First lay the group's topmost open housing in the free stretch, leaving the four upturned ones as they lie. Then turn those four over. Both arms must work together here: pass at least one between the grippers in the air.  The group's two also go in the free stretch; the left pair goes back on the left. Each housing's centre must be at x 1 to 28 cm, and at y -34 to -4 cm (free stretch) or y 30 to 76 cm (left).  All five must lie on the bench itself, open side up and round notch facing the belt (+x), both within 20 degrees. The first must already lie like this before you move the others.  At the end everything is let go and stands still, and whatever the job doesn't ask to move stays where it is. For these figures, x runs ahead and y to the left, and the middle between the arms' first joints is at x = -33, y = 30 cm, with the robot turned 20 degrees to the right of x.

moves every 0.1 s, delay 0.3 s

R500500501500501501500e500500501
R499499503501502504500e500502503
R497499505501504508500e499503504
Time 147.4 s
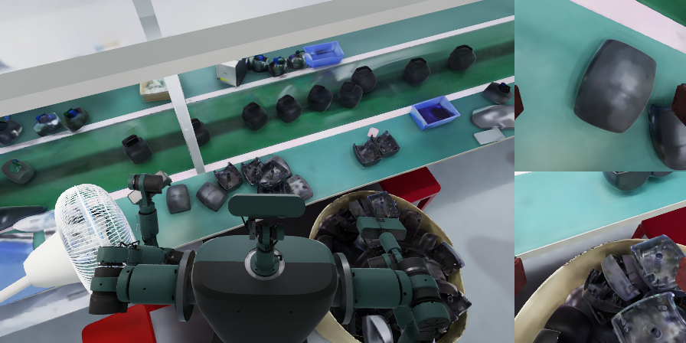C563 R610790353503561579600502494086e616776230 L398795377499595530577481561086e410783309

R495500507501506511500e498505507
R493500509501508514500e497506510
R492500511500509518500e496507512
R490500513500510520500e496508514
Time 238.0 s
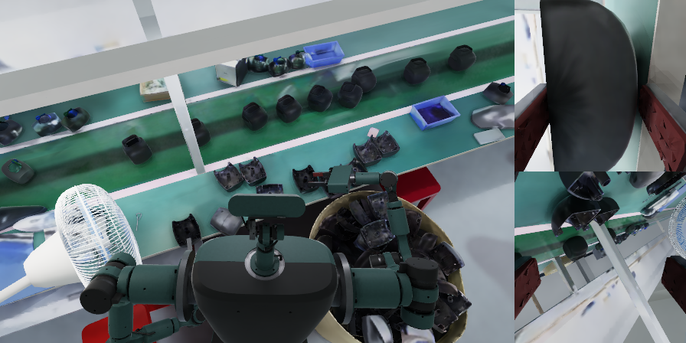C563 R553782384410539518463451421070e624779303 L429820332476506597503600495062e390780235

hold
L502500494
L503499488
L503499487
L503500488
L503496490
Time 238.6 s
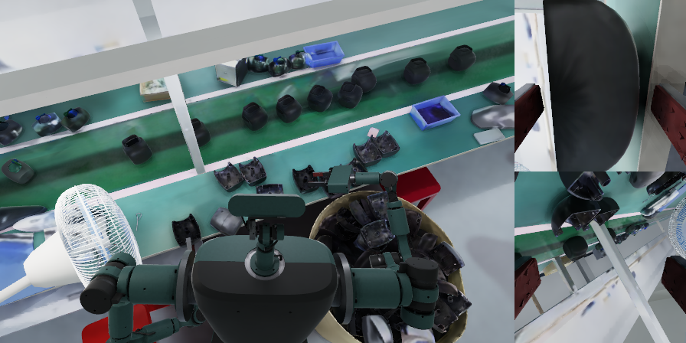C563 R553782384410539518463451421070e624779303 L429820331476505597503600495062e390780235

L503491491
L502490491
L501489494
L501487497
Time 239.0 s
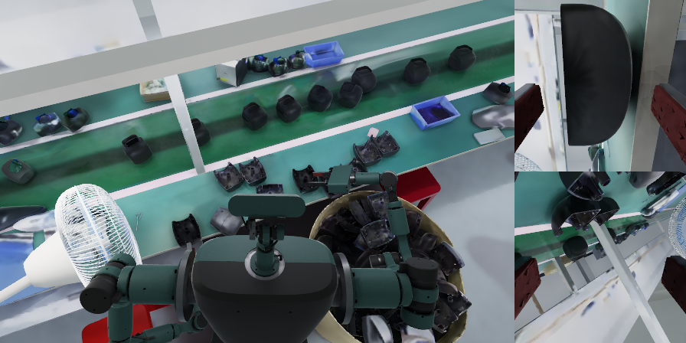C563 R553782384410539518463451421070e624779303 L431819326476505597503600495062e390778232

L501486498
L501486497
L500492498
L500492498
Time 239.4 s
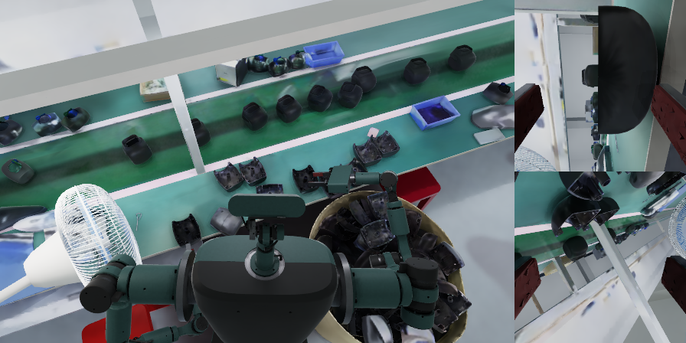C563 R553782384410539518463451421070e624779303 L431813324476505597503600495062e389776229

L501488498
L501486498
L500487498
L500492498e503494491
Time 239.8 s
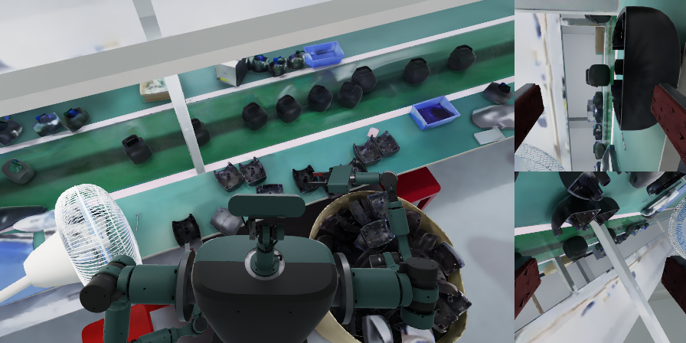C563 R553782384410539518463451421070e624779303 L431809324476505597503600495062e388775227

L500498499e504495493
hold
hold
hold
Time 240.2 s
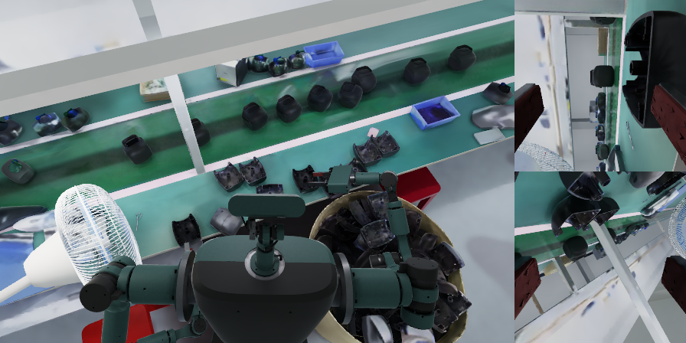C563 R553782384410539518463451421070e624779303 L432805323476505597503600495062e388773225

R499501500e500501499
R493504500503500501500e497503495
R485509500506501502500e494506490
R478514500508501503500e492508486
R472517498510501503500e489509482
R467520496512502503500e486511478
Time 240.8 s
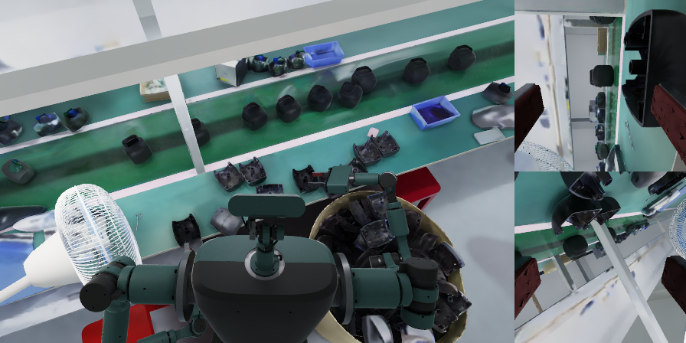C563 R551784385409537520463454419070e623780300 L431805323476505597503600495062e388772224

R464522495514503503500e484512474
R462522492515505503500e483511470
R462522490516506503500e482510467
R463521487516507502500e480509466
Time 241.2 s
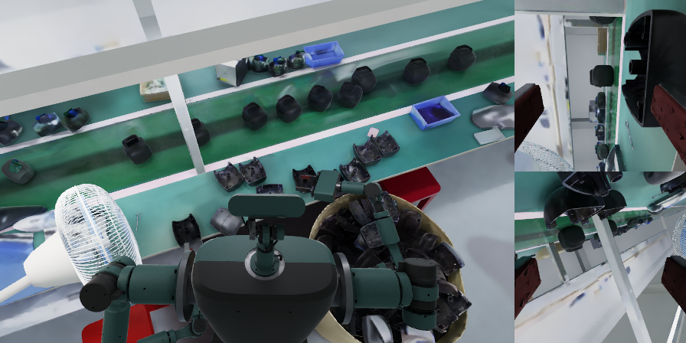C563 R538792384409529529462469413070e617784292 L431805323476505597503600495062e388772224

R465519485515508501500e480507464
R467516483515509499500e480505464
R470514482515510498500e480503464
R474512481514511497500e480501464
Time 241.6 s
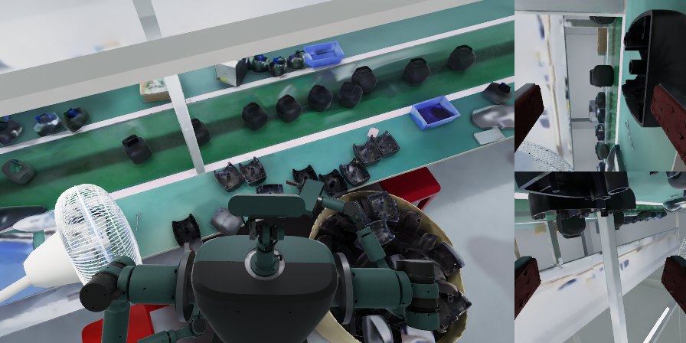C563 R522801380412518544454490412070e609788278 L431805323476505597503600495062e388772224

R478509482512511497500e481499466
R483506482511511496500e483497469
R487505483509511495500e485496472
R489504485507509495500e486496476
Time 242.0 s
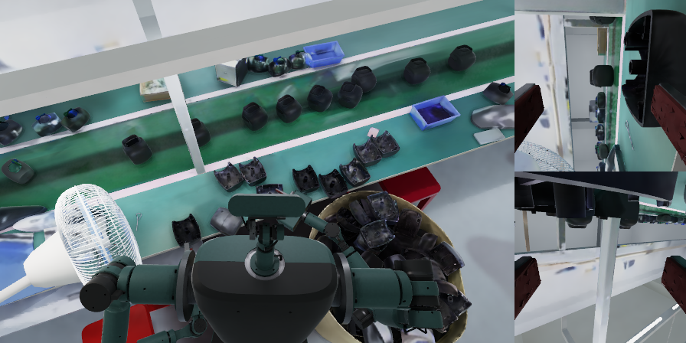C563 R511805373421511560441512420070e601788264 L431805323476505597503600495062e388772224

R492502488505507496500e488496481
R495501491503506497500e492497486
R497500494502503498500e496498492
R499500497e499499497
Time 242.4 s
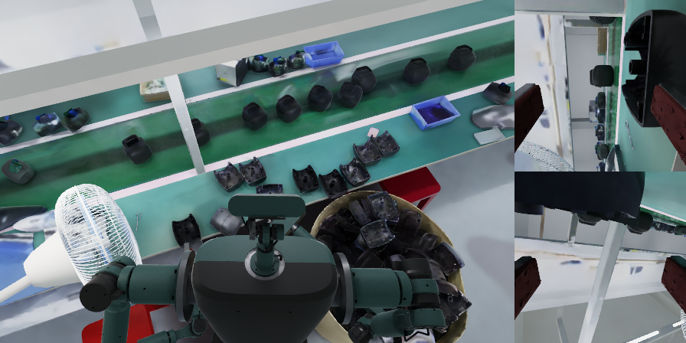C563 R507807368430509571433524430070e596787255 L431805323476505597503600495062e388772224

hold
hold
hold
hold
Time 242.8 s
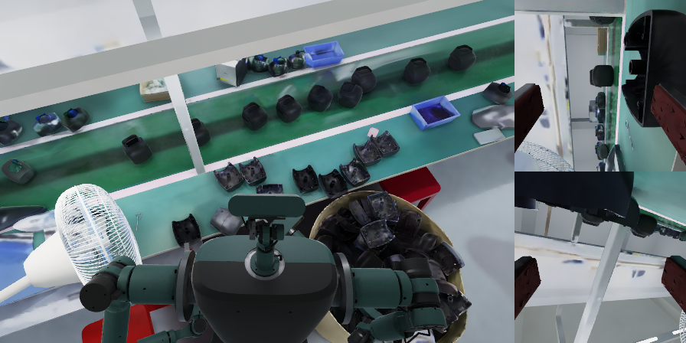C563 R506807366433509574431527434070e594786252 L431805323476505597503600495062e388772224

R496503498503500497500e503501504
R487511494509498489500e503502508
R476520486518496478500e500502510
R469525479527494471500e500502513
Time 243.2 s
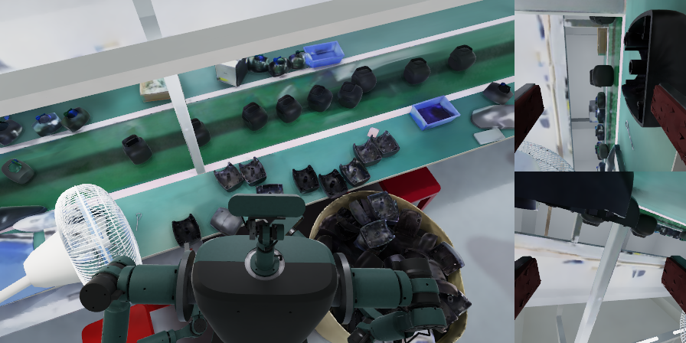C563 R505807365433508574431529434070e594786253 L431805323476505597503600495062e388772224

R466524473533492468500e500502516
R465519467538490467500e499502516
R468515463539490470500e499501515
R473511463537490475500e499501513
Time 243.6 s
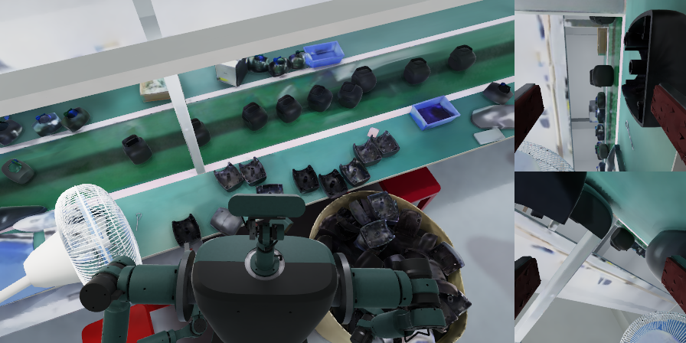C563 R493816357430509571458575449070e594787257 L431805323476505597503600495062e388772224

R480507469529491482500e499501510
R489504480518494490500e499500506
R496501493507498497500e500500503
hold
